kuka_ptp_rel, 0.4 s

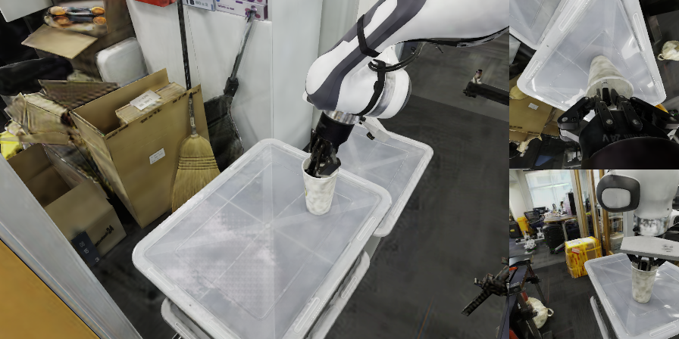R joints -13 46 -3 -104 38 149 -94, 629 -138 129, 15 26 -95, -71 70 8, 31. Camera 376 406 729, 45 -55 -70, -81 -59 -5

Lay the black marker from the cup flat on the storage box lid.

PTP_REL {A1 -0.04, A2 0.24, A3 0.02, A4 0.31, A5 -0.05, A6 -0.03, A7 0.05}
GRIP(27.9)
